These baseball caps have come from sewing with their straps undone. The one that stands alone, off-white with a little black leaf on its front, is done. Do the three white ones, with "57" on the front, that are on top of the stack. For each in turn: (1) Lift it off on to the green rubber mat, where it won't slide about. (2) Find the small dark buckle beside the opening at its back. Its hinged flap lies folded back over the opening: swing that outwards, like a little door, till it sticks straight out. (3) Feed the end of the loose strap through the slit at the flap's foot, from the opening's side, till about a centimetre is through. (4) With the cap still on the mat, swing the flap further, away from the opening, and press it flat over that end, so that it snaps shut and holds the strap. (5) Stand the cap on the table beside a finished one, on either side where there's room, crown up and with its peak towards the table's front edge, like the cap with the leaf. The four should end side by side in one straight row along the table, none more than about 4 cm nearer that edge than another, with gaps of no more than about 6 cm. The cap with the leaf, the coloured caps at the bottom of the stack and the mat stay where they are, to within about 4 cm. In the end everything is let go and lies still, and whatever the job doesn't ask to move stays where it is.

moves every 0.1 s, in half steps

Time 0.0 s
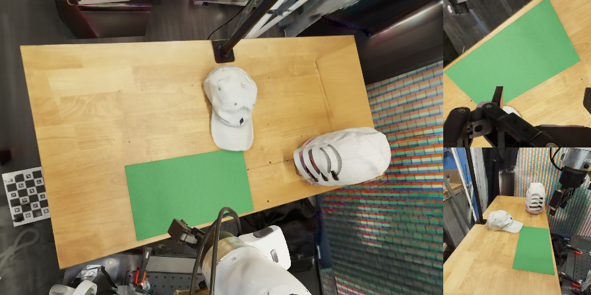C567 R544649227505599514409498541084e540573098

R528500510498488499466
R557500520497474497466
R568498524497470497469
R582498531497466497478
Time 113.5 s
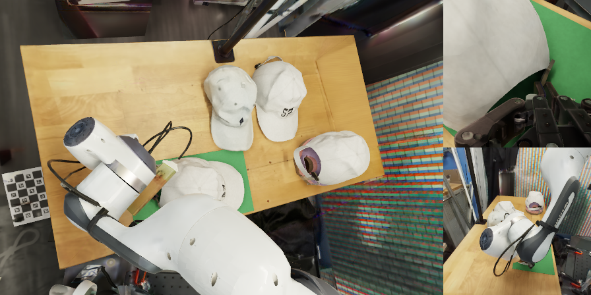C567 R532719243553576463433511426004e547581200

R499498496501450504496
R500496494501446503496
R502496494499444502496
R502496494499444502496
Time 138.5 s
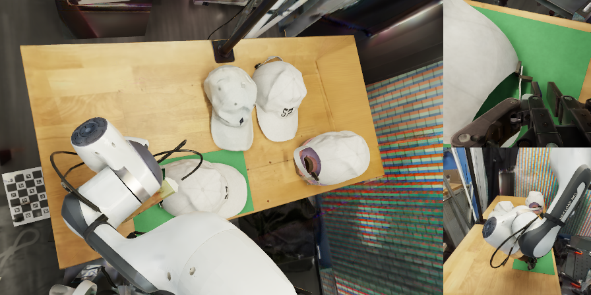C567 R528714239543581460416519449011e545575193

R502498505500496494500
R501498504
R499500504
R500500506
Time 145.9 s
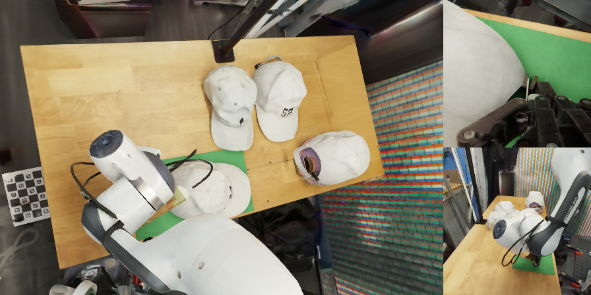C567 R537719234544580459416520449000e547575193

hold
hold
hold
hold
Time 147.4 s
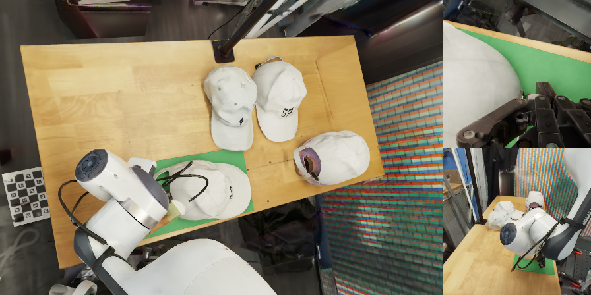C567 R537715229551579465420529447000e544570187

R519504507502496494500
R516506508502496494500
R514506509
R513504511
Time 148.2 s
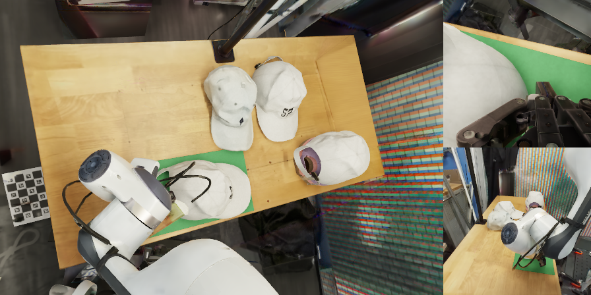C567 R540715229553578466421530447000e544570187

R509504511
R506504508
R502504505
R495494507
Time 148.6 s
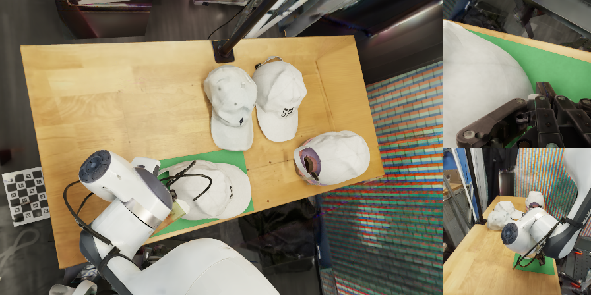C567 R541715230554577467422532446000e545570187

R489486507
R479486518496500505500
R474486527495500509500
R471488530492500512500
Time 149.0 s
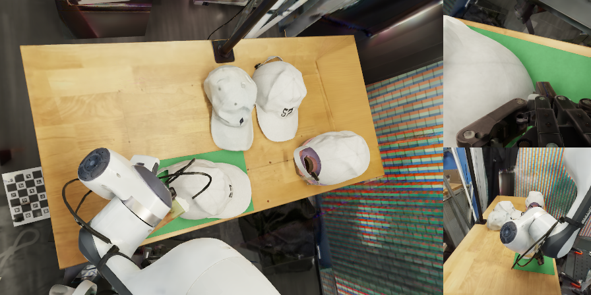C567 R540714232553578468422531446000e545570187

R474490521490502509500
R475494517488502511500
R475498510486502510500
R473500510486502510500
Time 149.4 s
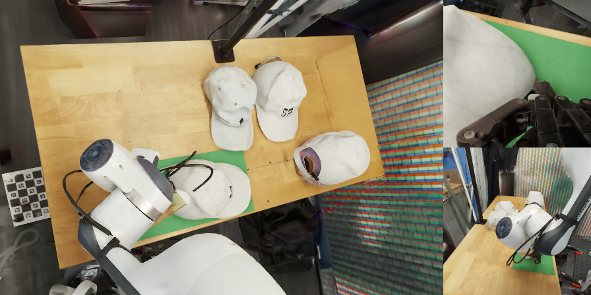C567 R538713236550580467421528446000e545571187

R473500512486502510500
R473500512486502510500
R473498510487502508500
R477498507487502506500
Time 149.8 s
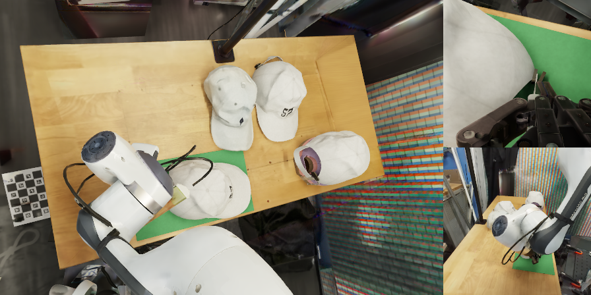C567 R537714238548581466420525446000e545572189

R480496502488502504500
R482496498488500504500
R482496496490500505500
R483496494490502505500
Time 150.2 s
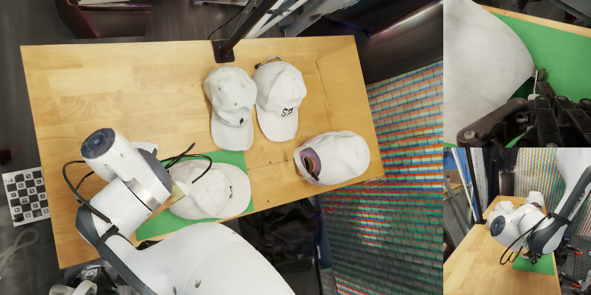C567 R536714239547581465420524445000e545573190

R485496495490502505500
R488496498492502504500
R492498499
R496500499
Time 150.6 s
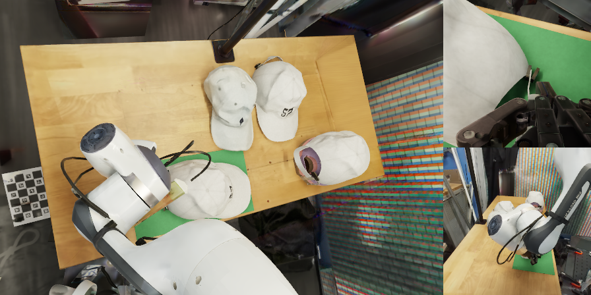C567 R534713238546580462419520445000e546573191

hold
hold
hold
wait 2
R503500497498482499500
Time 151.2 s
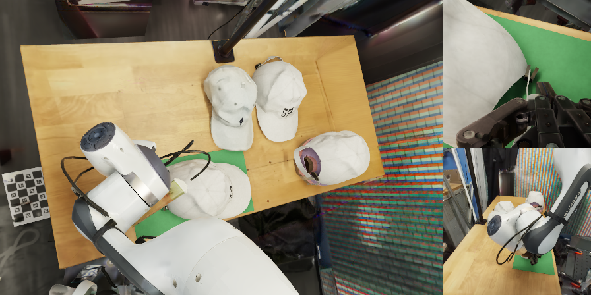C567 R534714238546580461419519445000e546573191

R504500495494466498500
R507502492492452497500
R510504489493444495500
R511504487494442494500
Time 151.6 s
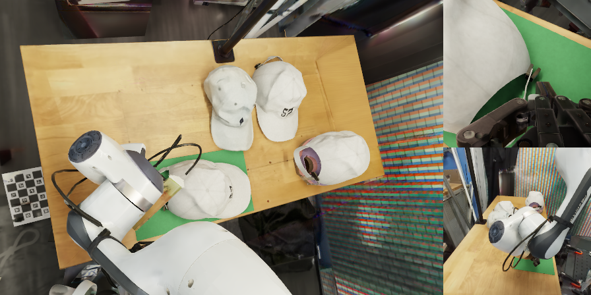C567 R534714238551579466429516431000e545573191

R511504487493440495500
R510502489495440496500
R512500489494438498500
R511498491496438499500
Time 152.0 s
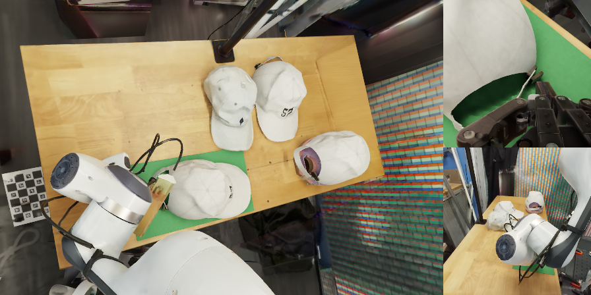C567 R535715236561576476451512414000e543573190

R512494489496438499500
R510492489497438501500
R510492489497436501500
R510490489496436501500
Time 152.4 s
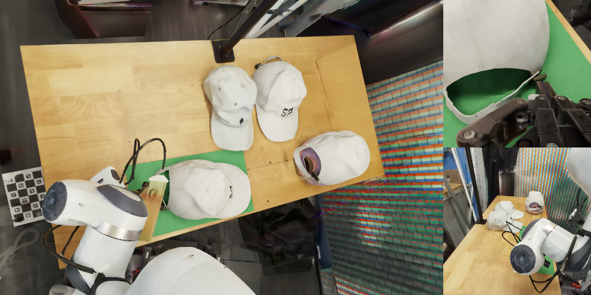C567 R535716235566575492481507402000e542571187

R511490487496436501500
R507490486496436501500
R507492486496436501500
R507492486496442501500
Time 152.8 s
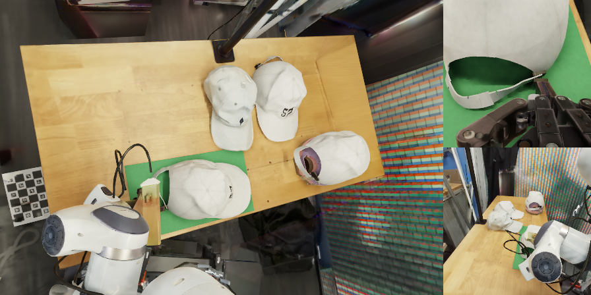C567 R537717234566575508509502400000e542568183

R507492486496446501500
R508494490499462502500
R506496494501474503500
R506498496503484503500
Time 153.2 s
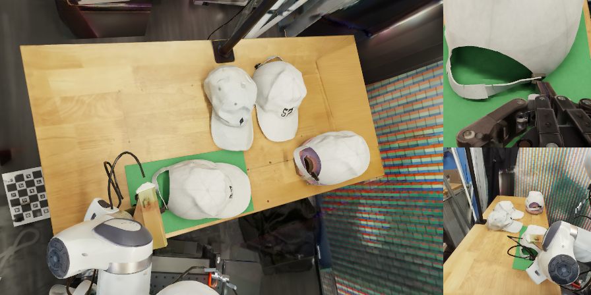C567 R538717233565574516525500403000e542567180

R505498498502488505500
R507500498502492505500
R509502499502492505500
R511502499502494505500
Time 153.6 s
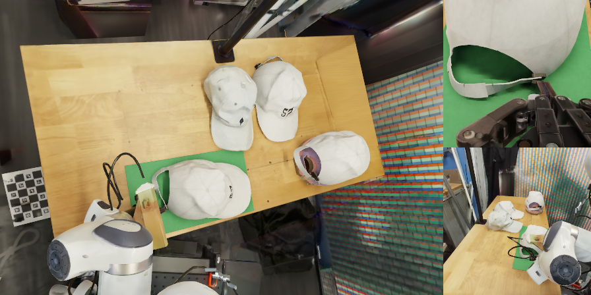C567 R538717233565574517526500403000e542567180

R511502499502494505500
R513502500502494505500
R515502501502494505500
R515502501502494505500
R515500499502494505500
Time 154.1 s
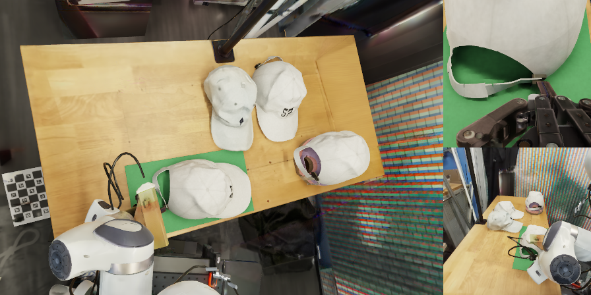C567 R538717234565574518527500404000e542567180

R515500499502494505500
R513500498502494505500
R513500498502494505500
R511500498502494505500
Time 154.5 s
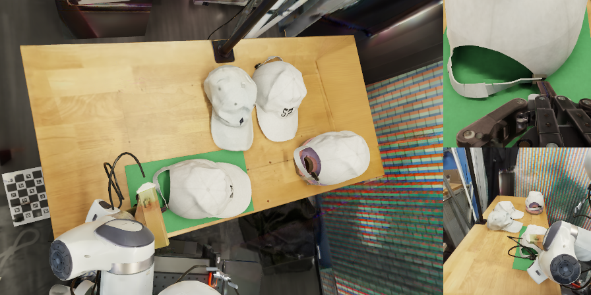C567 R538717234565574518527500404000e542567179

R511500498502496505500
R511500498
R510500497
R506500496
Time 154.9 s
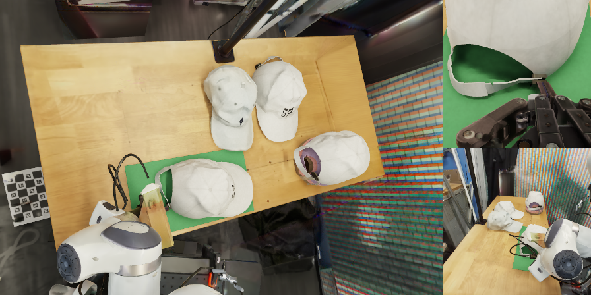C567 R540717234563575520529501404000e542566178

hold
R497500497
R494500498
R494500500
R494500500
R494500500
R494500500
R494500500
R494500500
R484482497
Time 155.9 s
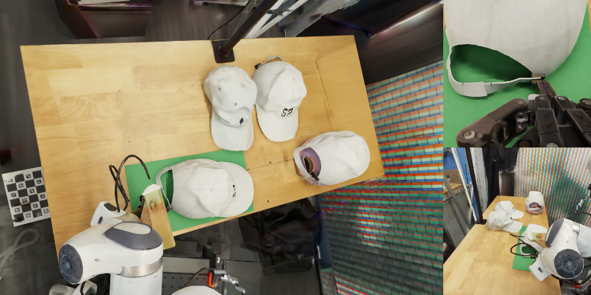C567 R540717233563575520529501404000e542566177

R475464493
R477464494
R487468495
R499478496
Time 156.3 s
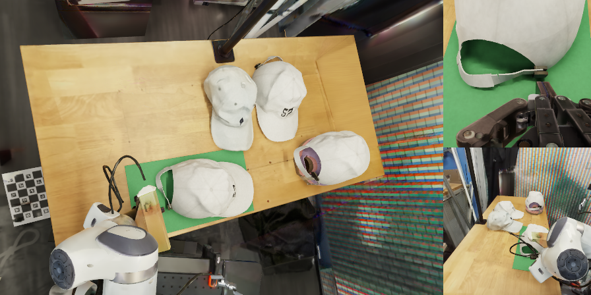C567 R537714234562576521528504404000e542564174

R506488494495498496500
R507492492495500496500
R507494492495500496500
R506494496
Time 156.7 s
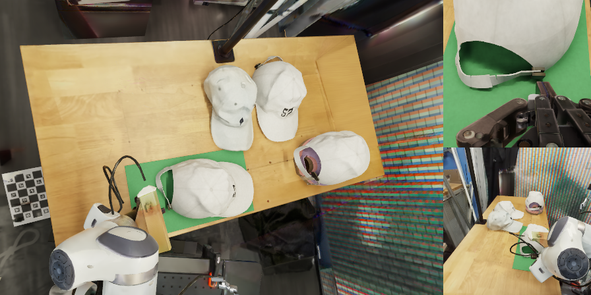C567 R537714233562576520528502404000e542564173

R503494497
R503494499
hold
hold
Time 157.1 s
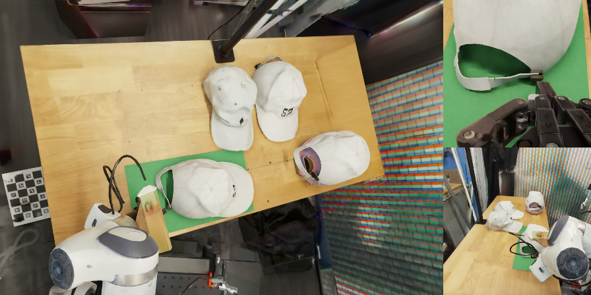C567 R538713233563575520529501404000e542564172

hold
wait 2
R500468500
R500434500
R499398502
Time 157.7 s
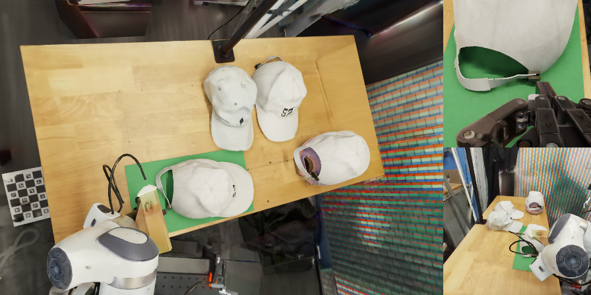C567 R537709232563576518528500404000e542562168

R502376505
R513372506
R523378508504496499500
R535404510501500509500
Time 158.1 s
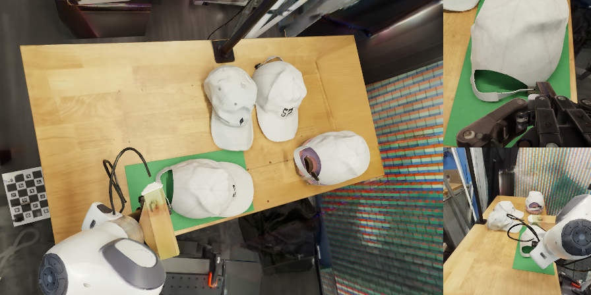C567 R537692233563576518528500404000e542559149

R543426515500506519500
R556452522497510533540
R559470531496514543540
R567484538496514549540
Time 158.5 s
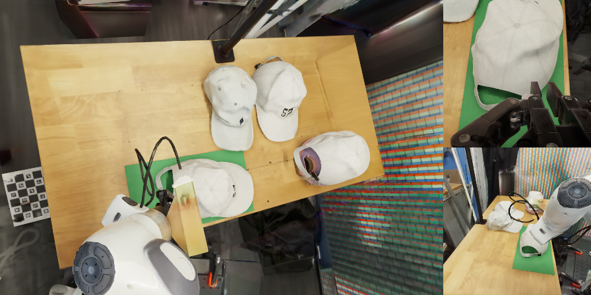C567 R544683235552585513522501402016e545558137

R574494543495516551538
R579498546496516549530
R581502547496518549521
R559502537498512535513
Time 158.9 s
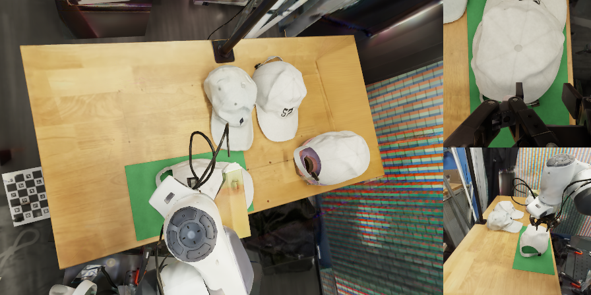C567 R555682240530595505513502401047e550558135

R554500540498512531505
R547500542496510528500
R548502544496510528500
R543504540497508520500
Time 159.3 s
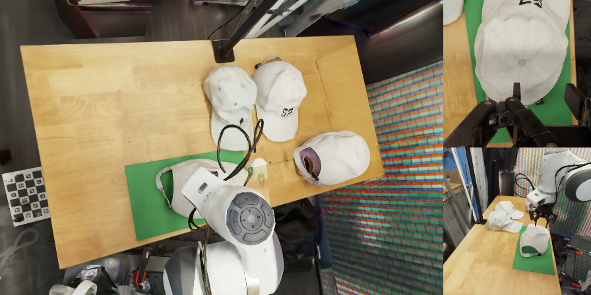C567 R559681242516599503509502400050e552558136

R544508538497508516500
R540510537497508514500
R541510535495508513500
R541510533496508511500
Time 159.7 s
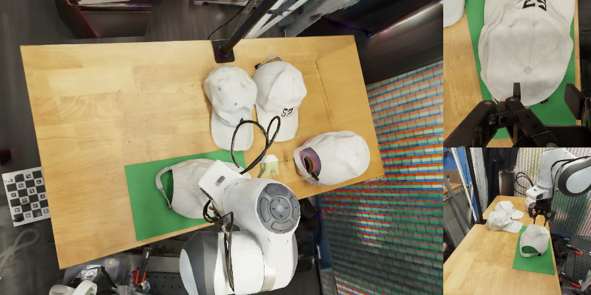C567 R562681244507600502505502400050e554558138

R542510531496506511500
R543510530495506509500
R543508528495506509500
R540508525495506507500
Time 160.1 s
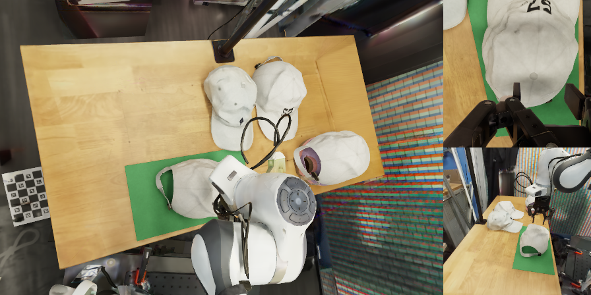C567 R565681246501600502504502400050e555558141

R535510521494506504500
R532510517495504502500
R529510514494504500500
R527508514
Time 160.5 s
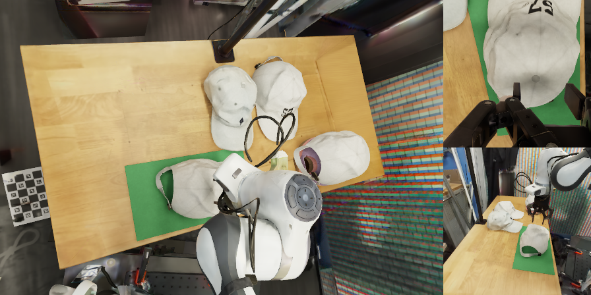C567 R565681247499600502503502400050e555558142

R527508514
R525508513
R518508510
R511506506
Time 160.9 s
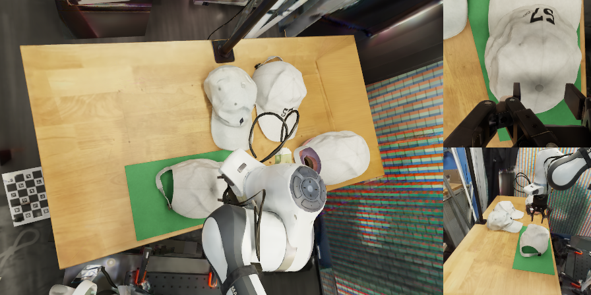C567 R569682249499600500501500400050e555558146

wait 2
R499496497
R497496497
R497496497
R498496495
R498496495
R498496495
R498496495
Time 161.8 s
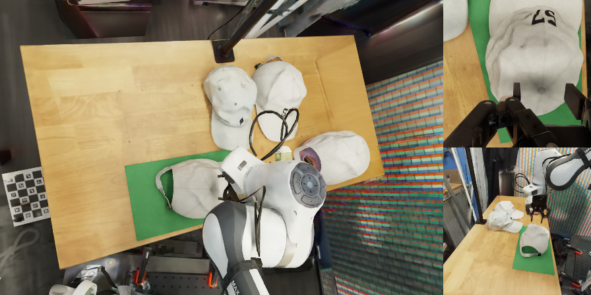C567 R569683249499600499501499400050e555558147

R498496495
R498498495
R497500497
R497502497
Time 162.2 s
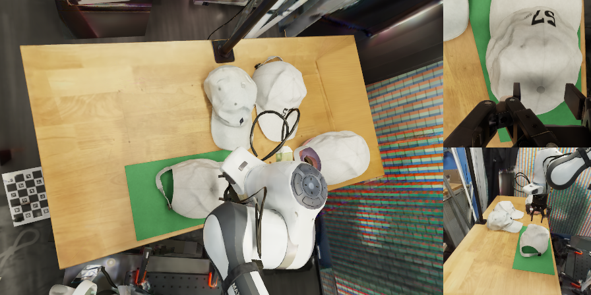C567 R569682249500600499501499400050e555558146

R497504497
R499504497
hold
hold
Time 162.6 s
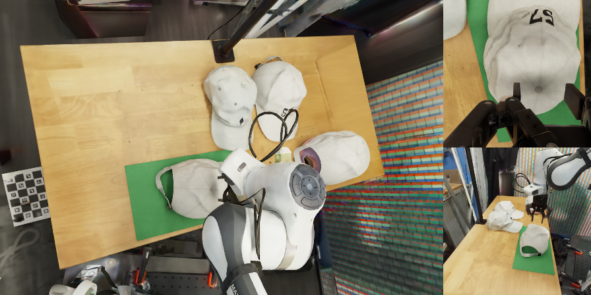C567 R569682248500600499502499400050e555558146

hold
R493526502
R487552500503504499500
R487574500
R489588502
